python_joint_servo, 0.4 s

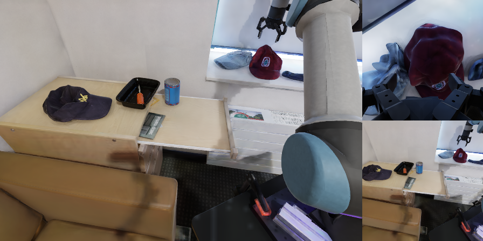R joints -219 -27 25 -92 -92 24, 772 -459 203, 4 -8 -100, -89 -45 0, 85. Camera 59 418 476, 67 -35 -66, -42 -90 5
arm.servo_j([-3.818, -0.479, 0.445, -1.613, -1.606, 0.424])
arm.gripper.move(0.085)

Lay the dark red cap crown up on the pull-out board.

arm.servo_j([-3.820, -0.475, 0.446, -1.615, -1.605, 0.424])
